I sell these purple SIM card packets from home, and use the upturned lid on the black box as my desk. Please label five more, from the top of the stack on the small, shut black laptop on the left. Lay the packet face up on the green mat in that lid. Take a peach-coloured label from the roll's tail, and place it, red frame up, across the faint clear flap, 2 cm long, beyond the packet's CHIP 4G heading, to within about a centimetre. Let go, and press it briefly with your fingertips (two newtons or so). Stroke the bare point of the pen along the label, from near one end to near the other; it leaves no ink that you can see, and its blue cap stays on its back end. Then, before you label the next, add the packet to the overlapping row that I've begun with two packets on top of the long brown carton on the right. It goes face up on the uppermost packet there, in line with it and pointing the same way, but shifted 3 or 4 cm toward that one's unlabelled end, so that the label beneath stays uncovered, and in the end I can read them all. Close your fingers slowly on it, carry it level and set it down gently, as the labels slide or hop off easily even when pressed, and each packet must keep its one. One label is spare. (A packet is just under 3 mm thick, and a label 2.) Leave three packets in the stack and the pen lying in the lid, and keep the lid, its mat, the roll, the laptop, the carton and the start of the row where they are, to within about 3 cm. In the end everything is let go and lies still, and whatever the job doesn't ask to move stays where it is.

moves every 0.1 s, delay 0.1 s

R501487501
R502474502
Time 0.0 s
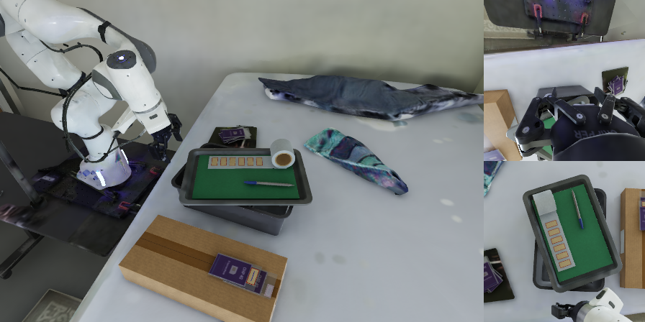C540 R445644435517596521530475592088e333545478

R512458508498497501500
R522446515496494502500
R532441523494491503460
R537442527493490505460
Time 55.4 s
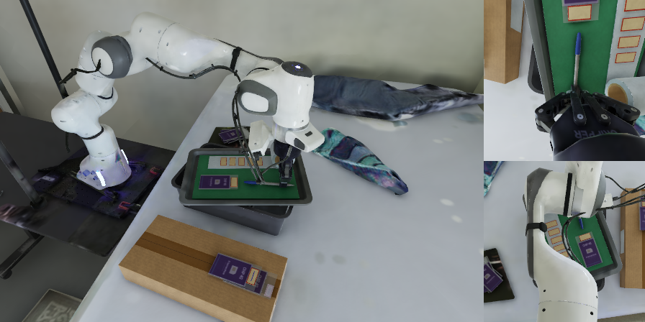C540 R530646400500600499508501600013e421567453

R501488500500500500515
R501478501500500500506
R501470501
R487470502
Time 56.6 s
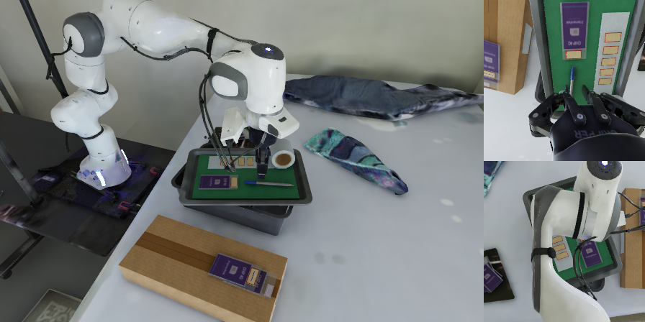C540 R513637403500600502505498600040e406553457

R459496498497498500524
R457497498497498500514
R456499498497498500505
R451502498497498501500
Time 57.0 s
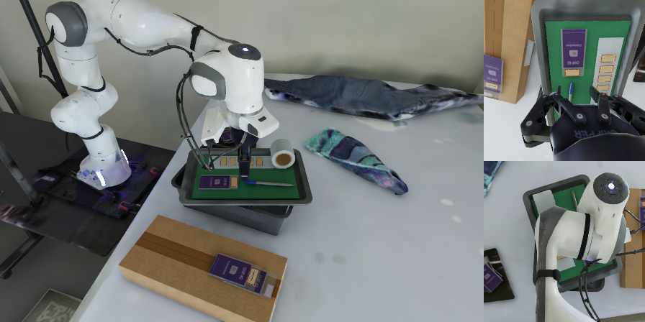C540 R501637404500600502503498600068e396548459

R462501497497498500500
R463501496497498500500
R466501496497499500500
R468502495497499500500
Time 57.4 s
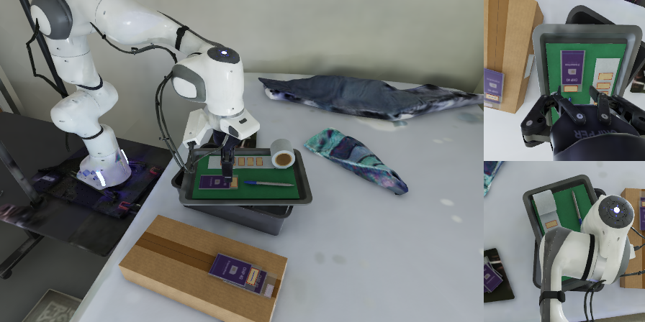C540 R490639405500600502501498600068e388544462

R478504494497499500500
R487507493497499500500
R494507492496500500500
R498506491496500500500
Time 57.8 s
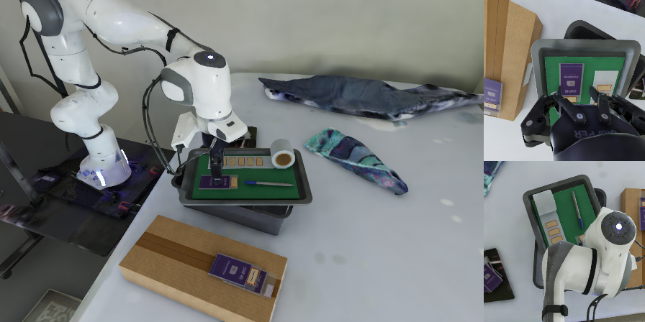C540 R483642406500600502500498600068e383542463

R500503491497500500500
R501501491497500500500
R501499490497500500500
R502498490
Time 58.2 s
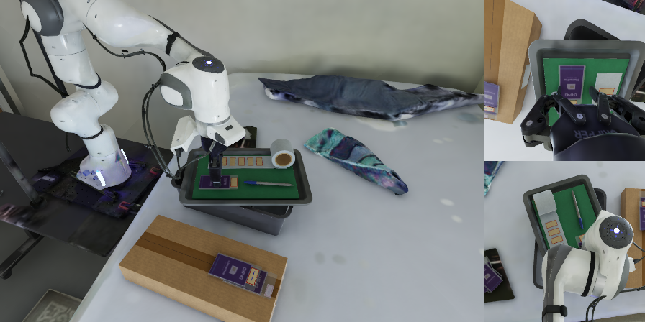C540 R482645406500600502500498600068e383542463

R502498490
R502497490
R502497490
R502497490
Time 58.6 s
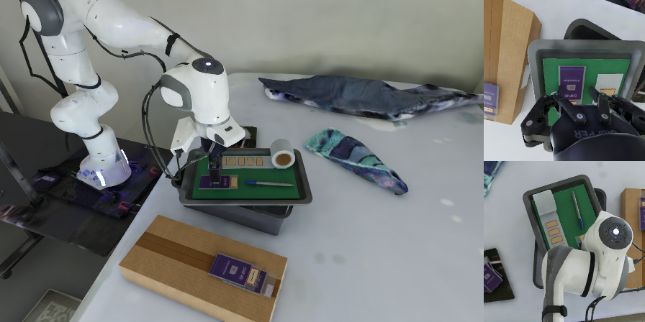C540 R482646406500600502500498600068e383542463

R502497490
R502497490
R503497490
R502497491
R503499493
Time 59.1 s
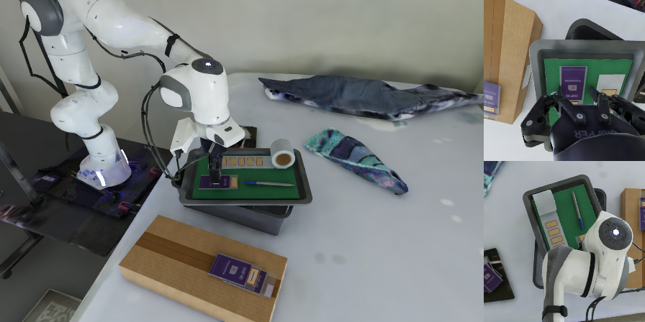C540 R482646405500600501500499600068e383542463

R503502496
R504504498
R504506499
R504507499
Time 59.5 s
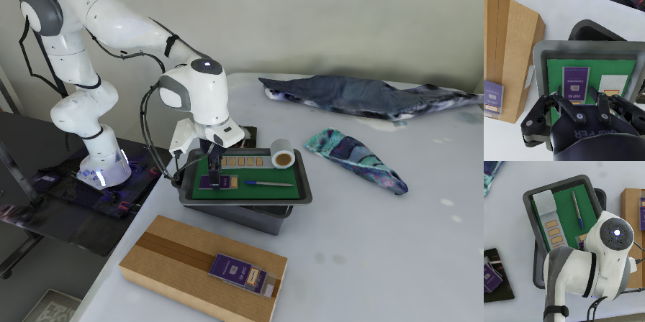C540 R482646403500600500500500600068e383542463

R503508499
R503507500
R503505500
R502504500
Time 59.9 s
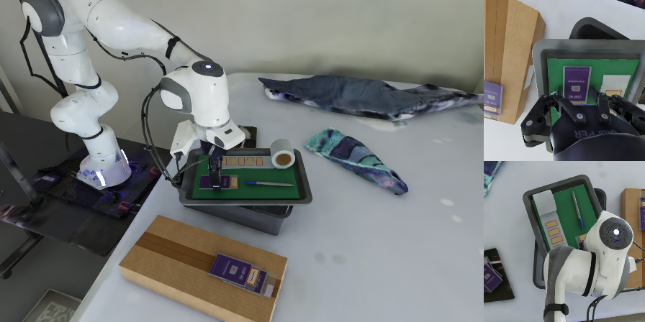C540 R482647403500600499500501600068e384543463

R502503501
R502503501
R502503501
R502503500
R502502500
